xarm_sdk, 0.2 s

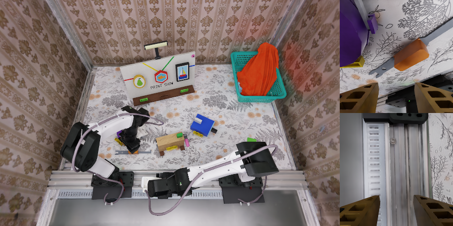R -35 78 73, 14 45 -88, 99 -2 15, 37. L 143 234 62, -22 26 -94, -70 -71 -3, 39. Camera -165 4 949, 49 2 -87, 0 -100 -3
right.set_servo_cartesian([-34.6, 77.7, 72.5, 170.4, -26.4, 93.0])
right.set_gripper_position(340)
left.set_servo_cartesian([143.3, 234.3, 61.6, -178.1, 19.7, -44.1])
left.set_gripper_position(358)

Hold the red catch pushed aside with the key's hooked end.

right.set_servo_cartesian([-34.3, 77.8, 72.5, 170.4, -26.4, 92.9])
right.set_gripper_position(351)
left.set_servo_cartesian([135.7, 230.3, 68.8, -180.0, 20.7, -28.7])
left.set_gripper_position(362)
